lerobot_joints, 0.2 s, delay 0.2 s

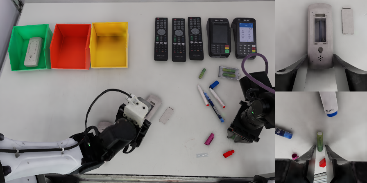R joints 9 76 35 -46 4 41, 167 -269 14, 8 -6 -100, -53 -85 1, 18. L joints -63 88 23 27 -23 -16, 202 34 19, 68 -47 -57, -57 -82 -1, 49. Camera 1 3 703, 42 4 -91, 2 -100 -4
{"right_j1.pos": 8.7, "right_j2.pos": 76.0, "right_j3.pos": 35.0, "right_j4.pos": -45.5, "right_j5.pos": 3.7, "right_j6.pos": 40.7, "right_grip.pos": 21, "left_j1.pos": -62.9, "left_j2.pos": 88.5, "left_j3.pos": 23.2, "left_j4.pos": 26.8, "left_j5.pos": -23.0, "left_j6.pos": -16.0, "left_grip.pos": 56}

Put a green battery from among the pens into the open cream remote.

{"right_j1.pos": 8.7, "right_j2.pos": 76.1, "right_j3.pos": 35.3, "right_j4.pos": -45.4, "right_j5.pos": 3.7, "right_j6.pos": 40.4, "right_grip.pos": 14, "left_j1.pos": -62.9, "left_j2.pos": 88.5, "left_j3.pos": 23.2, "left_j4.pos": 26.8, "left_j5.pos": -23.0, "left_j6.pos": -16.0, "left_grip.pos": 35}
